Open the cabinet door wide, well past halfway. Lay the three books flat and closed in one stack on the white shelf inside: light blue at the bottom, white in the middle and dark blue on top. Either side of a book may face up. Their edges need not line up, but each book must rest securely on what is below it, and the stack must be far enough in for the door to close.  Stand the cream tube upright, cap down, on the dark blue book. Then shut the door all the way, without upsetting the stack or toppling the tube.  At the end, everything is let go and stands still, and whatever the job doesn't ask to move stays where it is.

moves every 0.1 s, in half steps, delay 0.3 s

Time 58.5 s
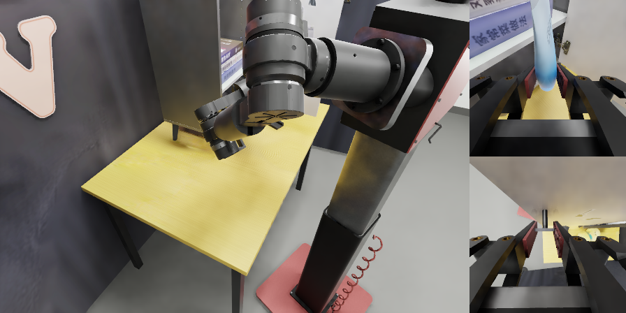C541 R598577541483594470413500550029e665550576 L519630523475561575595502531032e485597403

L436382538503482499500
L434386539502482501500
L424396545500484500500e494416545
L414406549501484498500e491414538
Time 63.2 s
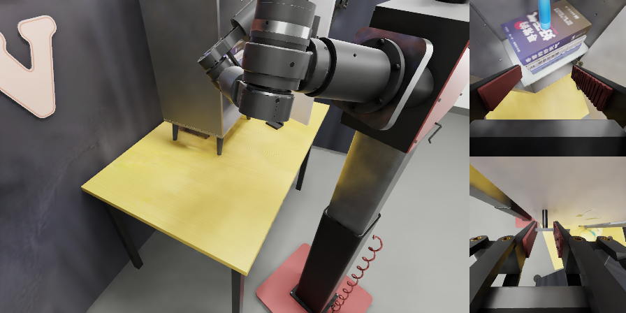C541 R583577518474594478435500576030e651546573 L506595504467579551585502553084e486574421

R408498439502534501490 L436534391482502488500
R406498443500534500490 L432532393482502488500
R403496452502534501490 L430530394482502488500
R401498460502536501490 L428528393483502489500
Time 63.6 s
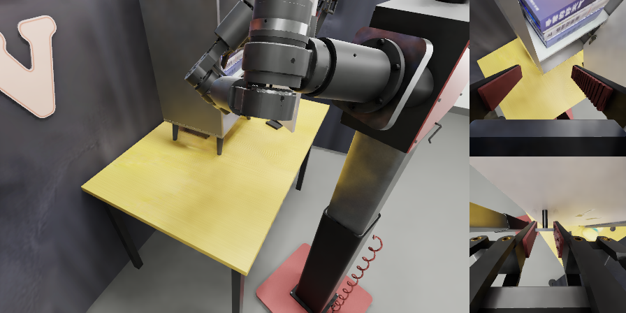C541 R566577504469594486459501591030e631544564 L497602480475588540586501550084e478581413

R398500466502536501490 L433526396484500491500
R395500471502536501490 L438522401484500491500
R395500480502534501490 L451518422488500493500e447502442
R396500487500534500490 L461512438491498495500e446494444
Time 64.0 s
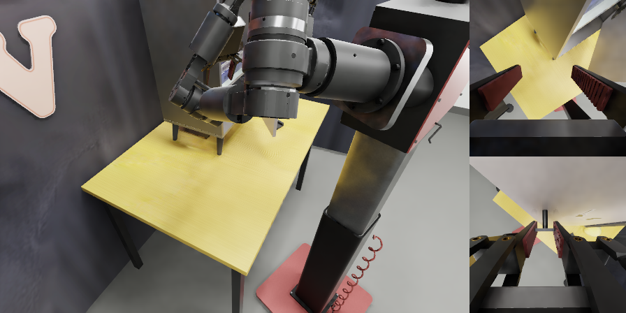C541 R546577496466594494486501599030e613540551 L483608459483594529587501549084e468587402

R395500493500534500490e443486420 L476506464
R395500501503536499490e446482414 L492502489
R404500505503532499490 Le480486487
R415500511501528498490 Le475482484
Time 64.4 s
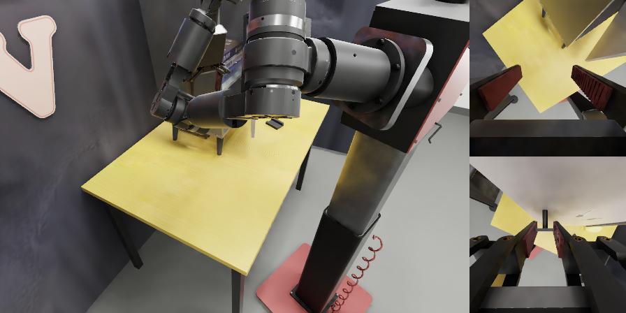C541 R524577493466594504512501599030e601536537 L475610446486597522587501549084e460588393

R435500511500522500490
R450502509500518500490
R461500509500512500490
R469500506500510500490 Le475480482
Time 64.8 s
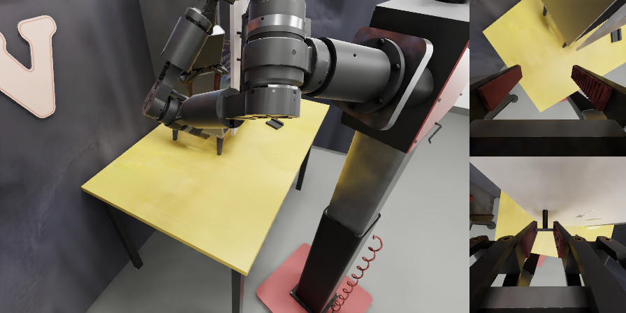C541 R507577496468594511534500594029e594532523 L475610446486597522587501549084e456586390

R479500505501506498490 Le474478481
R486500504501504498490 L496500498
R489500503500504500490
R486500504
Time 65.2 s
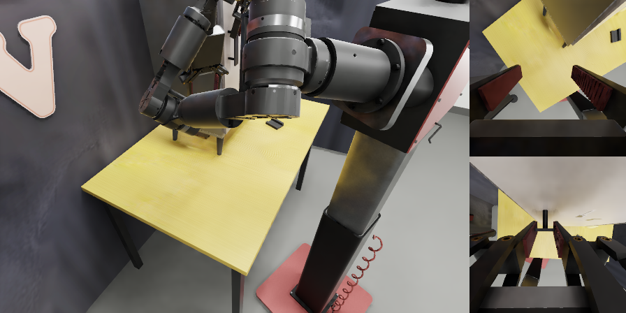C541 R500577498469594514542500591029e592528516 L475610446486597522587501549084e455585390

R492500502
Le487490491
Le489490492
hold
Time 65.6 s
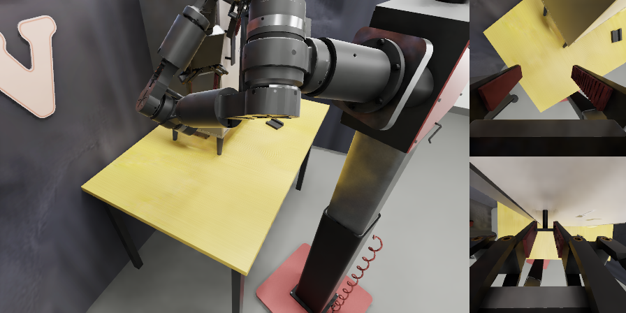C541 R498577498469594515545500589029e591527514 L475610446487597522587501549084e454584389

hold
R501500498503500499540
R501500498503500499540
R503500499500500500533
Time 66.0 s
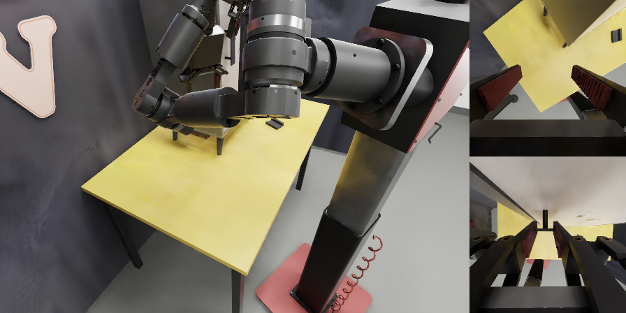C541 R498577498469594515545500589029e591527513 L475610446487597522587501549084e453583388

R503500499500500500513
R522482489
R544464478
R555452473
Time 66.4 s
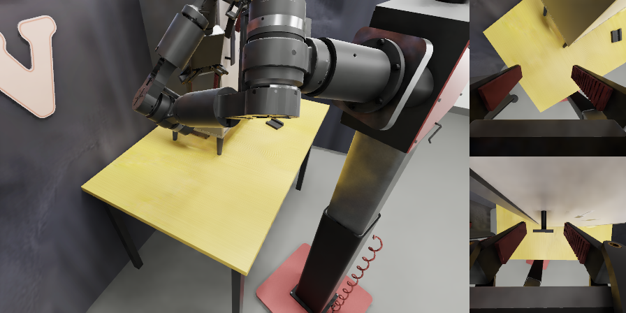C541 R498577499469594516545500589068e591527514 L475610446487597522587501549084e453583388

R561446471
R554452472
R547458475
R525476486
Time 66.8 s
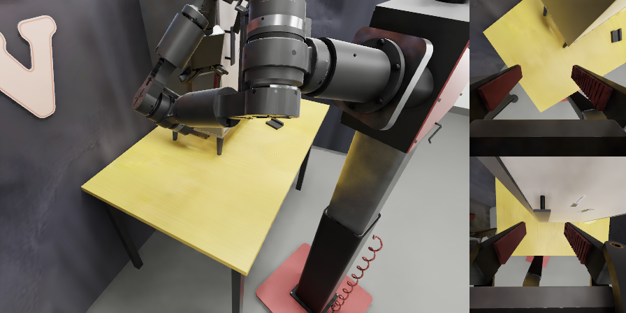C541 R509570494470594517546499589068e592525516 L475610446487597522587501549084e452583388

R506492497
hold
hold
hold
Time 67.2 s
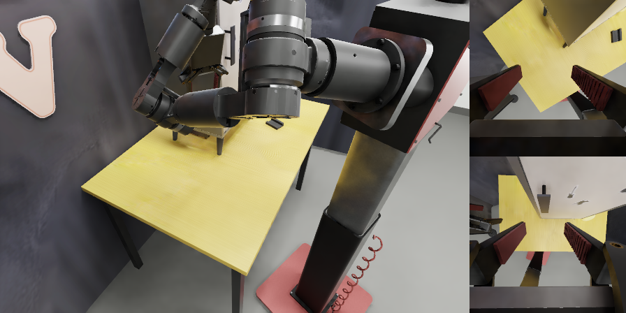C541 R515564491470594517545499589068e593523517 L475610446487597522587501549084e452583388

hold
hold
hold
hold
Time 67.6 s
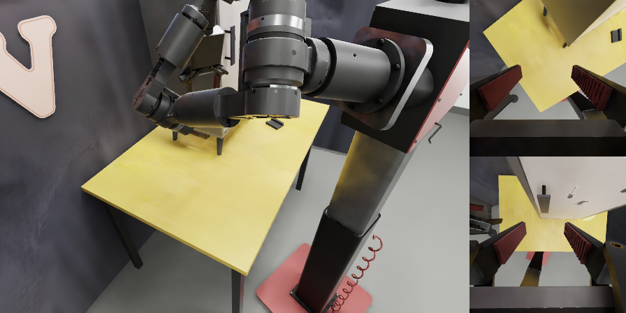C541 R515564491470594517545499589068e593523517 L475610446487597522587501549084e452583388

hold
hold
hold
hold
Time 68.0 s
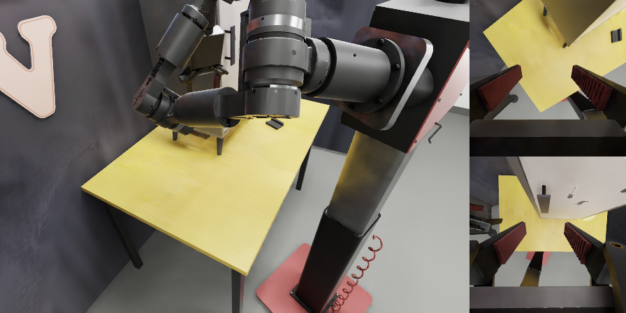C541 R515564491470594517545499589068e593523517 L475610446487597522587501549084e452583388

hold
hold
hold
hold
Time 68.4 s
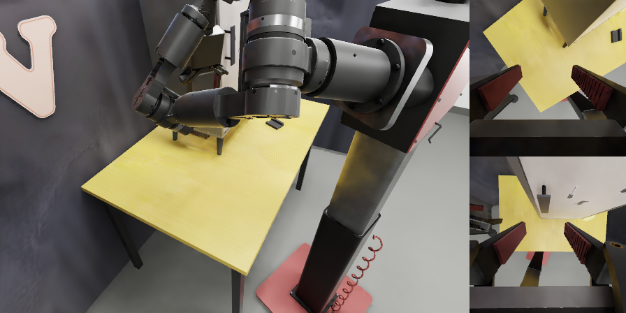C541 R515564491470594517545499589068e593523517 L475610446487597522587501549084e452583388

done
